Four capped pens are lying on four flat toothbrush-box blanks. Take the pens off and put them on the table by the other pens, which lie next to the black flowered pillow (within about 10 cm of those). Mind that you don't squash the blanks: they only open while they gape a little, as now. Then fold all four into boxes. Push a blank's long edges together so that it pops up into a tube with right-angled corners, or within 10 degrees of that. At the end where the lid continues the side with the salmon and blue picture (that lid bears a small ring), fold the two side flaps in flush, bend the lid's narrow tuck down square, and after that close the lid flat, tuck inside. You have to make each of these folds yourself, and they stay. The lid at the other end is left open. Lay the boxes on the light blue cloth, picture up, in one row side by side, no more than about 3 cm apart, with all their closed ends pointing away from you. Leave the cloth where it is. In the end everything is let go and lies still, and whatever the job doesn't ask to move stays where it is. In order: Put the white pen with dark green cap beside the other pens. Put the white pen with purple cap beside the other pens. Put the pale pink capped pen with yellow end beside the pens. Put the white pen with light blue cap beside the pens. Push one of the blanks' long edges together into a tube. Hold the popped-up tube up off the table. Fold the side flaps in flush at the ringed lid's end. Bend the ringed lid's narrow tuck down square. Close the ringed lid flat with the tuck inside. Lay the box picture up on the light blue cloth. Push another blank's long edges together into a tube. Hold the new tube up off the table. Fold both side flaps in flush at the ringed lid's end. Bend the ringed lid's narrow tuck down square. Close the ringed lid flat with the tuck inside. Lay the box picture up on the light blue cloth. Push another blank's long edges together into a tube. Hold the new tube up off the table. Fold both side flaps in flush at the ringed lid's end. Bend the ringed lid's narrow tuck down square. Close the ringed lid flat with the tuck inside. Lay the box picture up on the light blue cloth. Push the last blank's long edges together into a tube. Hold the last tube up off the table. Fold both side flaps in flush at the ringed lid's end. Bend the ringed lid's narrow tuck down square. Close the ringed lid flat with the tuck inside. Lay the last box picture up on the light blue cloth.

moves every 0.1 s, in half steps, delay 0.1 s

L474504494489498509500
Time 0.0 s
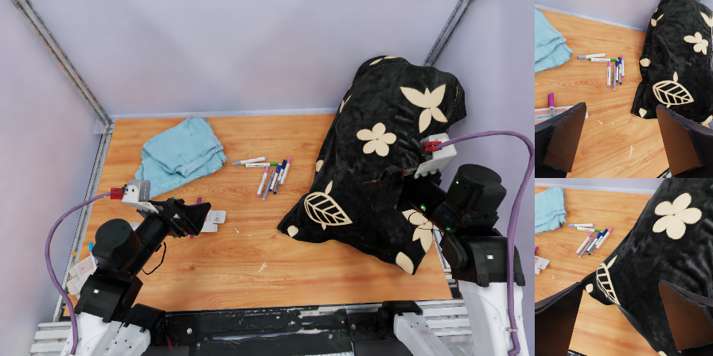C561 R564644328466540585594513531089 L458660320541517590582451472088

L449510487476496520500
L427510482467494529500
L428498474465498533500
L435504466463504535500
L435514460459508535500
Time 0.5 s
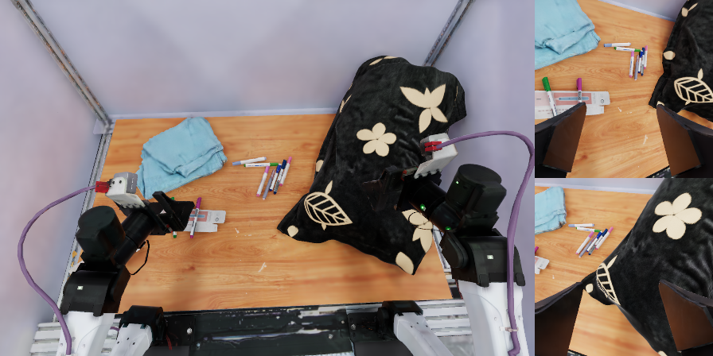C561 R564644328466540585594513531089 L446662320529536589590457488088

L433518458457508534500
L433516458459508535500
L436514456459508535500
L434512456459508535500
L455502466474508526500
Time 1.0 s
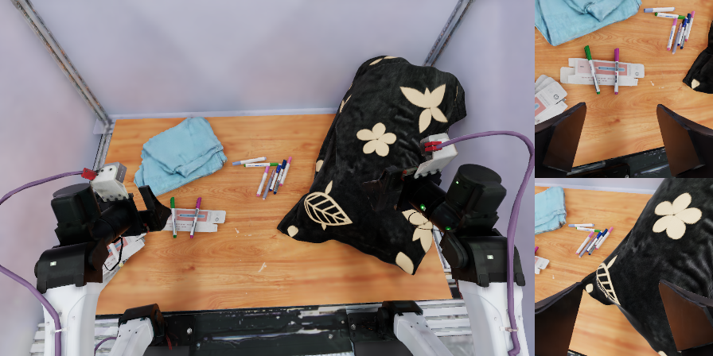C561 R564644328466540585594513531089 L431666316518564575596473500088

L452502470476506526500
L454502470478504526500
L448496475478502526500
L459492482484502521500
L465492483486502519500
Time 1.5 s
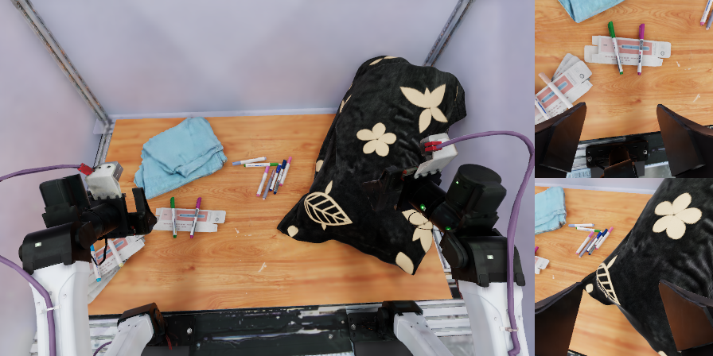C561 R564644328466540585594513531089 L423669311509578562599486503088

L469490485488502517500
L469488487491500515500
L469488489491500513500
L471488489491500513500
L473486490493500513500
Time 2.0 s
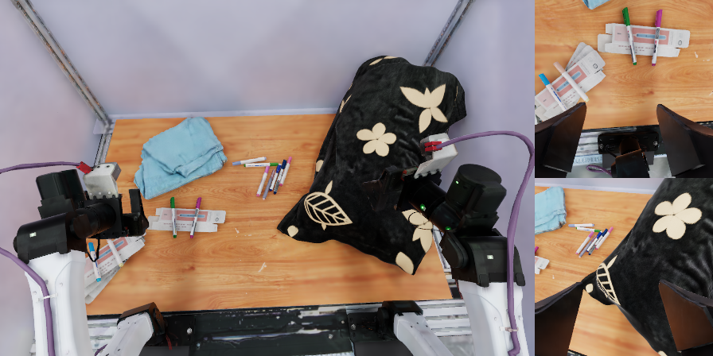C561 R564644328466540585594513531089 L418670309504583555600493504088

L475486492493500513500
L479486492495500512500
L482486494497500510500
L488484495499502506500
L490482497
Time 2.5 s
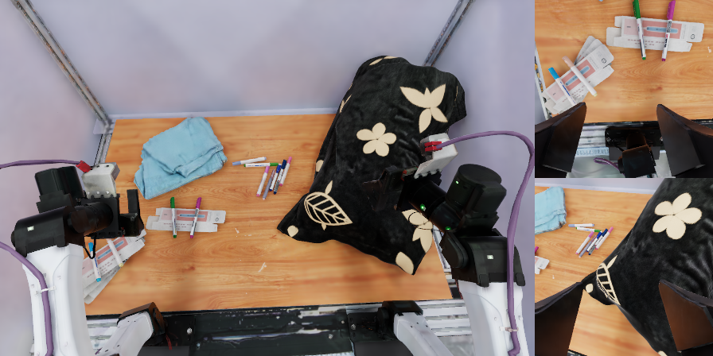C561 R564644328466540585594513531089 L415671308499586551600498504088

L492482497
L494482499
L496486500
L498492498
hold
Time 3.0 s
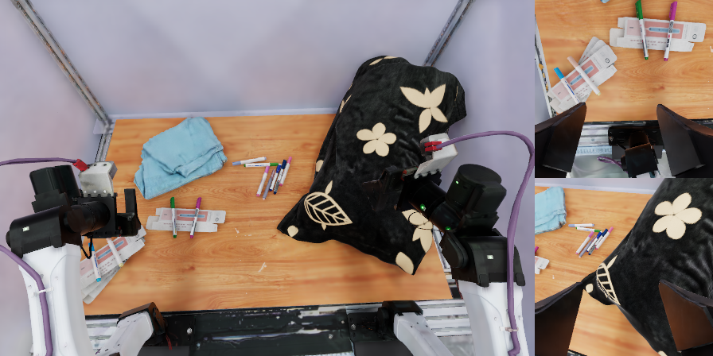C561 R564644328466540585594513531089 L414669308498585552600500504088

hold
hold
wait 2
L507514511500496500500
L514530519
L527558537498490500462
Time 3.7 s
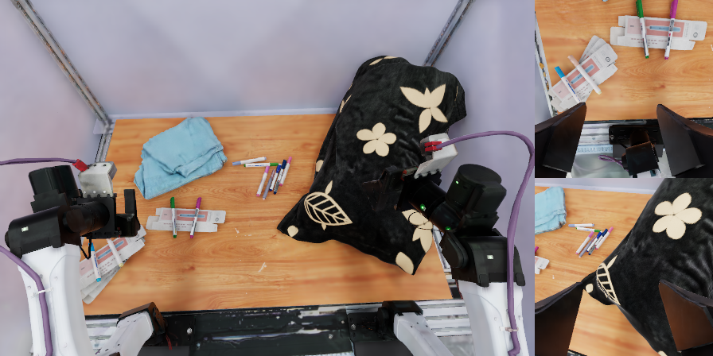C561 R564644328466540585594513531089 L414668308498586552600500504088

L538588550498486500462
L545618564498478500474
L545632576502472500500
L537630578506470501500
L531622577508468501500
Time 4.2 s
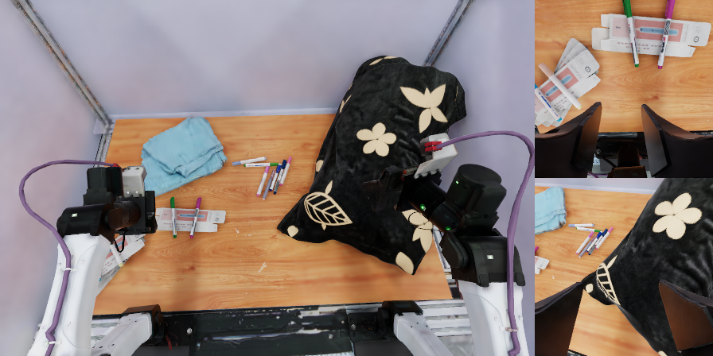C561 R564644328466540585594513531089 L424687315497589545600500506051

L520598566512470501500
L515582556514474501500
L507562539514480501500
L504548526512484501500
L502530518510488501500
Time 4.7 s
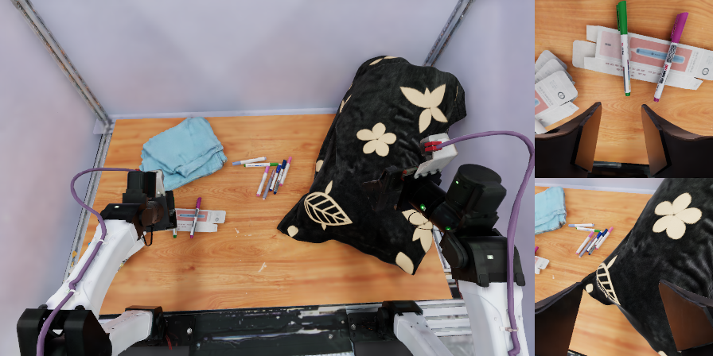C561 R564644328466540585594513531089 L427705323492589544599501517051

L503522510508490503500
L504516504506494503500
L502516498504494502500
L500518496
L501518494
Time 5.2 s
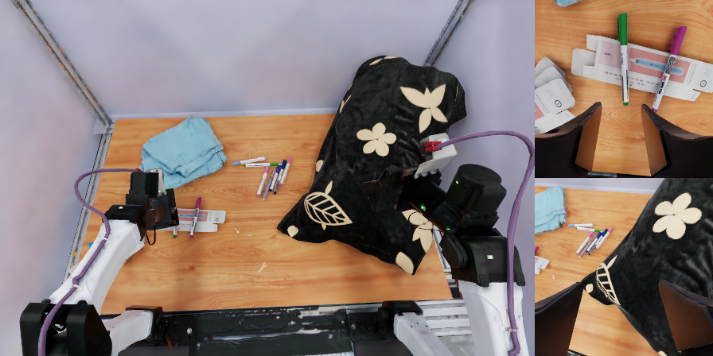C561 R564644328466540585594513531089 L428706325490587548598500520051

L501514494
L502504500
hold
L500496502
hold
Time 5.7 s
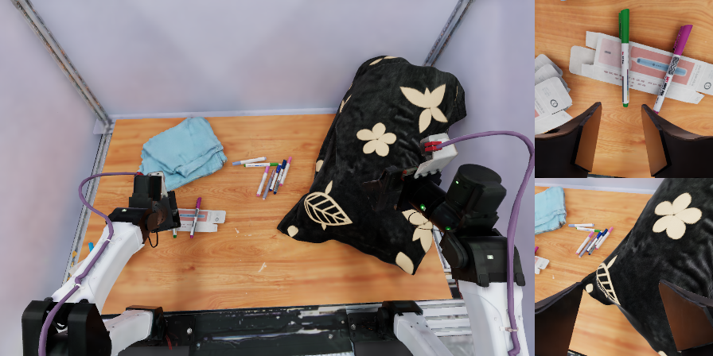C561 R564644328466540585594513531089 L428708325488587548598501522051

hold
hold
L502510496498500500493
L505522494498500500493
L507532495498498500489
L508538497500498500493
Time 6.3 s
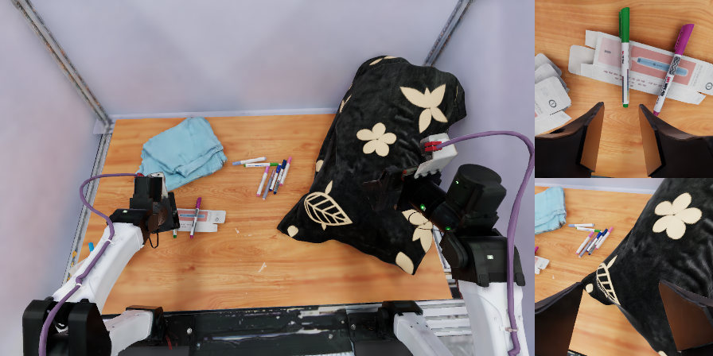C561 R564644328466540585594513531089 L428710324488587547597501522043

L506538501500496500492
L506538503
L504536504
L502534504
L501530506
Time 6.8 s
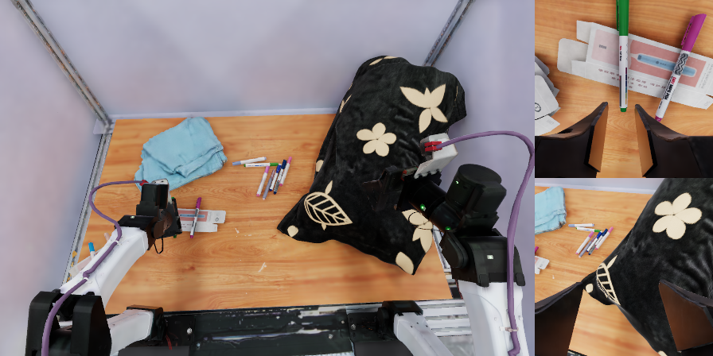C561 R564644328466540585594513531089 L429716323488587547597501524035

L502530504
L500528504
L500526500
L500518502500500500490
L500512502500500500490
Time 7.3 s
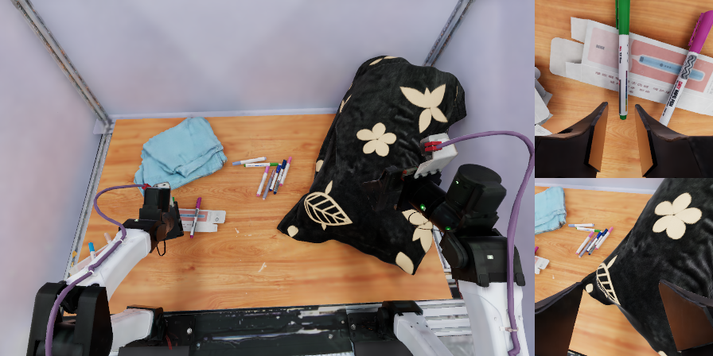C561 R564644328466540585594513531089 L429720323487587547597501524033

L502508502498500500493
L500508502
L500508500
L500508500
L500504500498500500481
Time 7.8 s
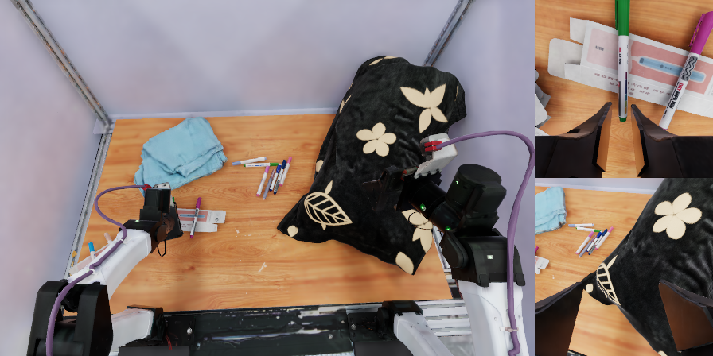C561 R564644328466540585594513531089 L429721323487587547597501524025

L500498502500500500481
L502494502500500500488
L502494502
L500488502
L500480502
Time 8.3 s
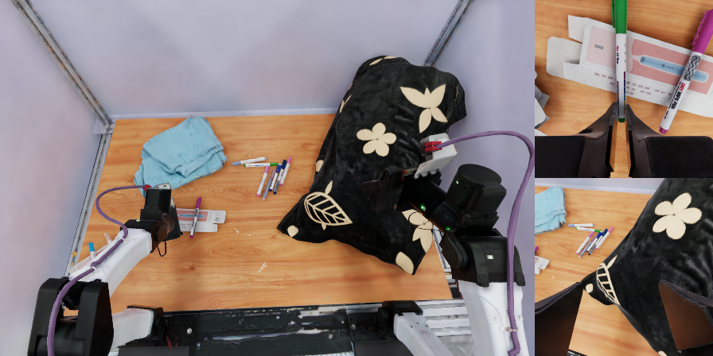C561 R564644328466540585594513531089 L429722322487588547597501524010

L500464502
L500448504
L502434504
L501426506
L500444500
L501464494
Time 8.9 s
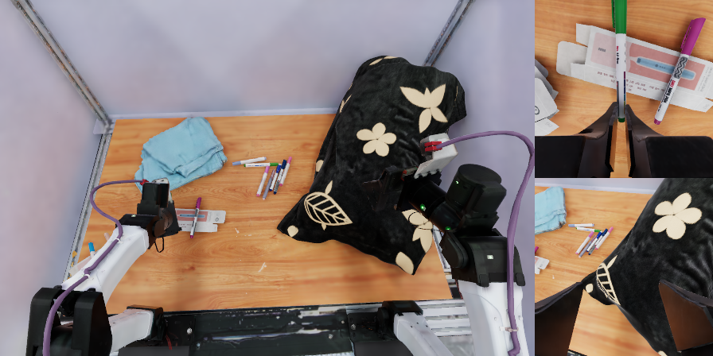C561 R564644328466540585594513531089 L429715324487587547597501524010

L501480492
L501482494
L500480500
L500480502
L502480504
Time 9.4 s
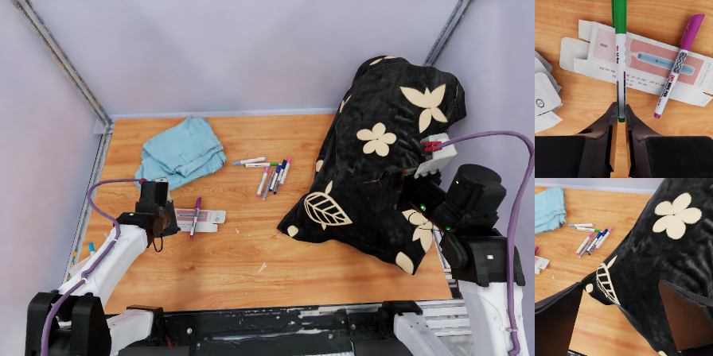C561 R564644328466540585594513531089 L429714322487588545597502524010

L502484504
L500492502
hold
hold
hold
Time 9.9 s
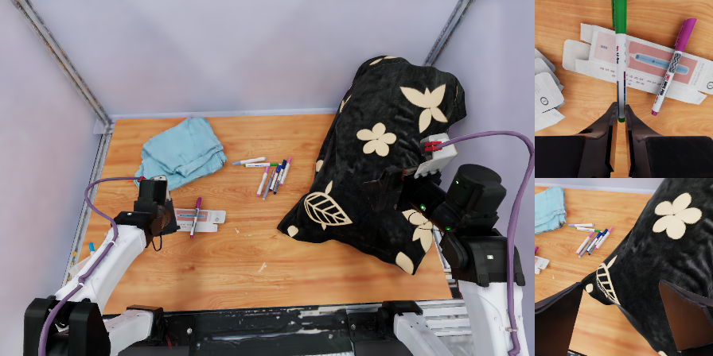C561 R564644328466540585594513531089 L429711323488588547597501524010

hold
L508484505502504500490
L515468509502508500490
L544450526502516500504
L571442540502522500500
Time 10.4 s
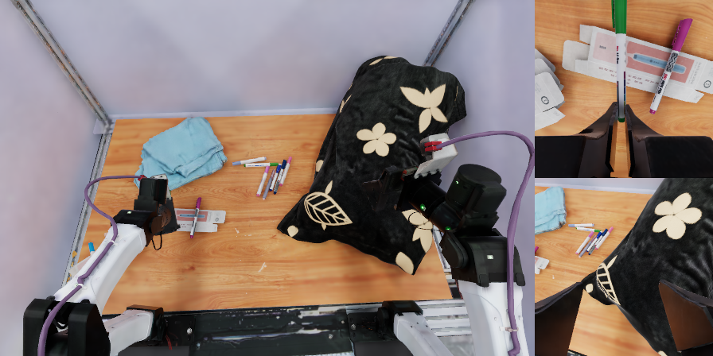C561 R564644328466540585594513531089 L430710323488588547597501523010

L606450556500530500500
L627470561494532501490
L637498564490534501490
L641510567492534503504
L638532570494532501500
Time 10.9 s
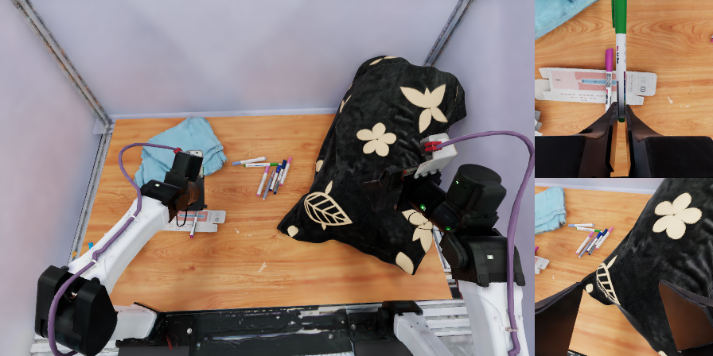C561 R564644328466540585594513531089 L454698338500586552600500500010

L638546572496532502500
L619572563496532502490
L601586557500530500490
L571588542502526498504
L553582533504522496500
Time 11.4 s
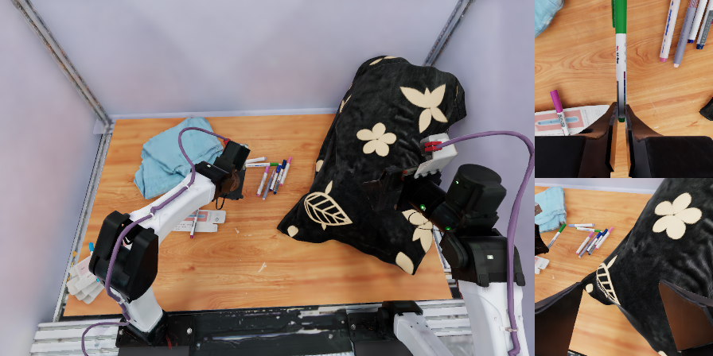C561 R564644328466540585594513531089 L476709349507588547598503481010

L538560527507518495500
L528552519505514492490
L519546508503510494490
L512550497498508496504
L507552491496508500500
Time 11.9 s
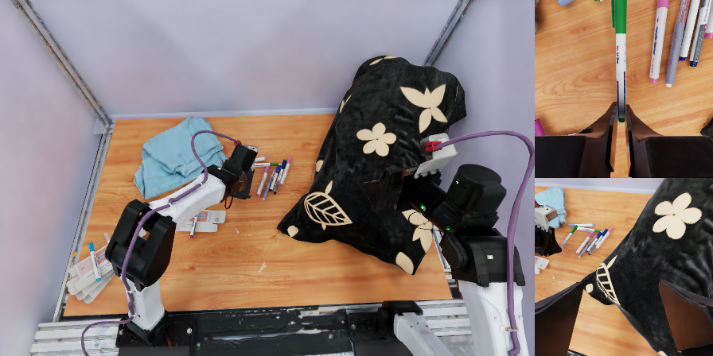C561 R564644328466540585594513531089 L481716354511586550597501476010

L507554489494508499500
L505548488494508499490
L505544486494508499490
L505538486494508499504
L505536486494508499500
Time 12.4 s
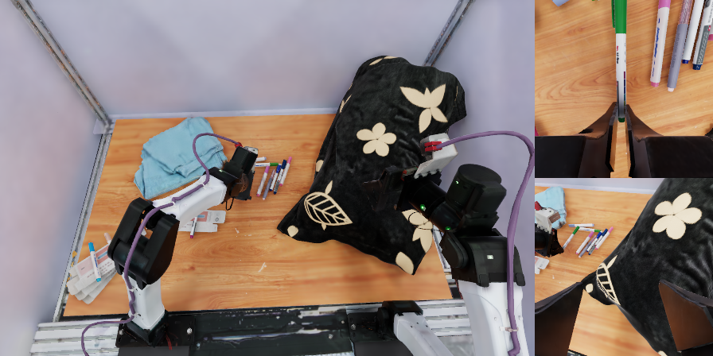C561 R564644328466540585594513531089 L481718354511586550597501476010

L503536486494508499500
L503536484494508501490
L503534486494506501490
L503522492496504500504
L504508496
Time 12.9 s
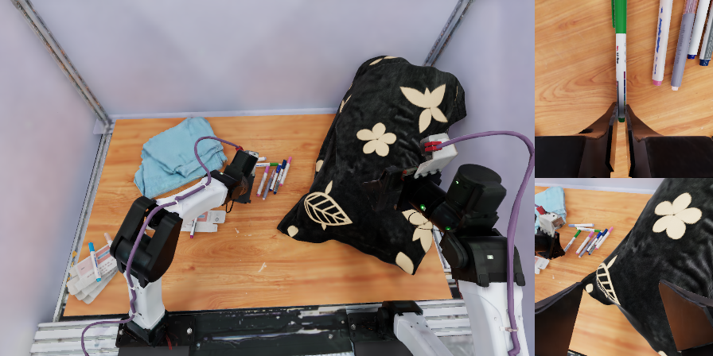C561 R564644328466540585594513531089 L481722353511587548597502474010

L504496500
L502494502502500500490
L500494502
L500494500502500500504
L500494502
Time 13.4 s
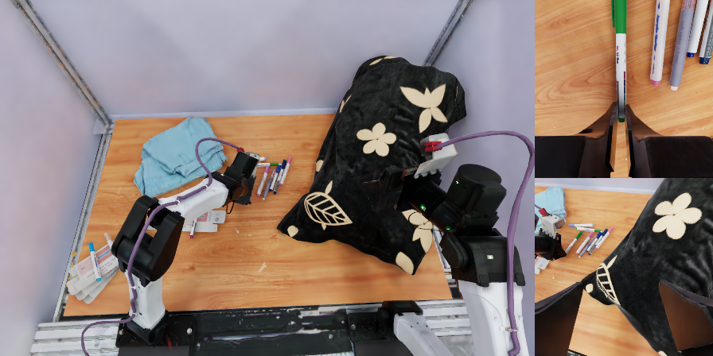C561 R564644328466540585594513531089 L482723352513587548596501473010

L500494502
L500494500500500500490
L500494500
L500496500500500500504
L500496500
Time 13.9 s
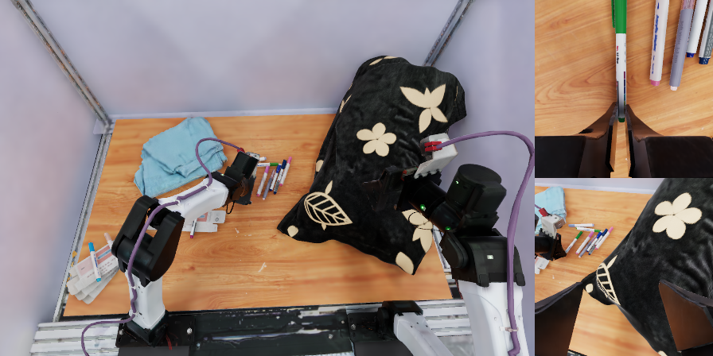C561 R564644328466540585594513531089 L482723352513587548596501473010

L500494500
L500496500500500500490
L500496500
L500496500500500500504
L500496500
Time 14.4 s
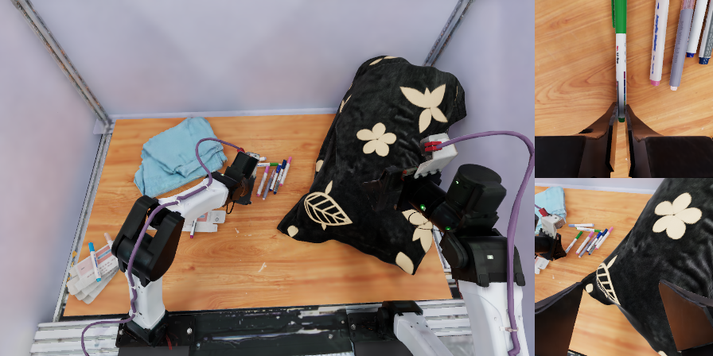C561 R564644328466540585594513531089 L482723352513587548596501473010

L500496500
L500496500500500500514
L500496502500500500513
L500496502500500500511
L500494502
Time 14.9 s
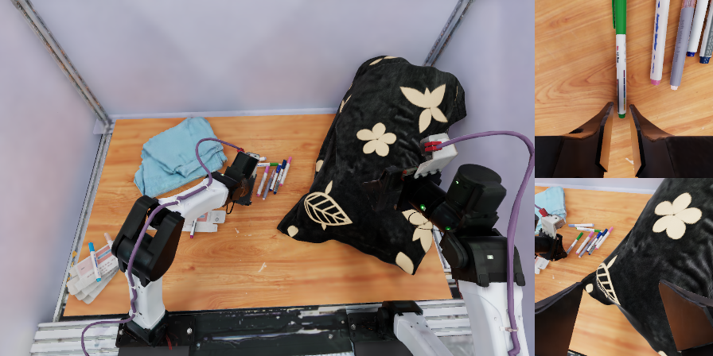C561 R564644328466540585594513531089 L482723352512587547596501473022

L500494502
L502494504
L502480504
L501468506
L500450504
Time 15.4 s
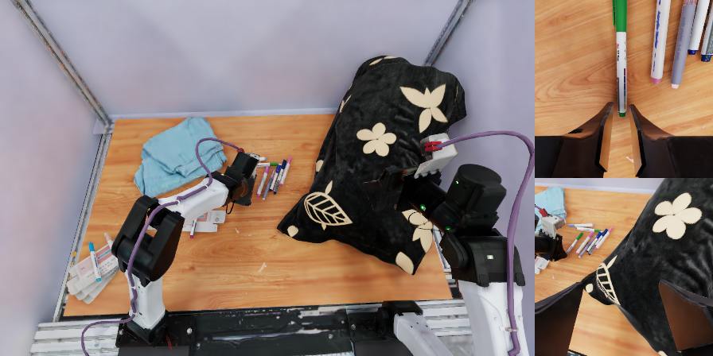C561 R564644328466540585594513531089 L482723352512588547596501473022

L496436502
L477418486502494498500
L458404472500490500500
L419406445498486500528
L386416426498480502527
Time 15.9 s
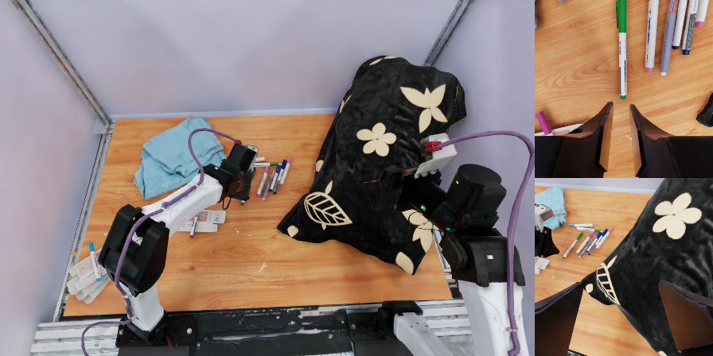C561 R564644328466540585594513531089 L480709350513586549596500473027

L352452407494476501519
L339492387488476505500
L353532391485480507500
L372554400485484507500
L404566423488490505500
